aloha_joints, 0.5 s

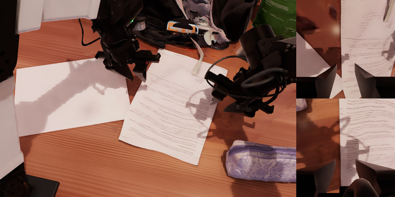R joints 28 104 66 -39 -16 37, 294 -91 49, 4 34 -94, 16 92 35, 36. L joints -19 114 80 -51 19 -14, 332 123 47, -6 -34 -94, -16 -93 34, 37. Camera -47 12 625, 49 11 -87, 21 -98 0
[-0.338, 1.988, 1.390, -0.898, 0.332, -0.251, 0.42, 0.483, 1.818, 1.145, -0.676, -0.271, 0.654, 0.41]

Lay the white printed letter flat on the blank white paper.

[-0.338, 1.999, 1.393, -0.905, 0.334, -0.250, 0.41, 0.487, 1.821, 1.142, -0.667, -0.249, 0.660, 0.40]
